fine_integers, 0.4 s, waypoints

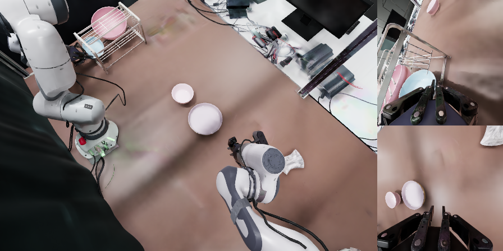R 405 21 148, 7 30 -95, -25 -92 -31, 26. L 191 934 68, 71 -24 -67, -71 -26 -66, 6. Camera 139 4 1053, 21 24 -95, 76 -64 0
40487,2082,14798,-28082,3663,-472,2641,19085,93399,6814,-20016,16937,-10892,584

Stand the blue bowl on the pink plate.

40485,2099,14777,-28074,3659,-470,2628,19050,92965,7420,-19531,16886,-8689,0
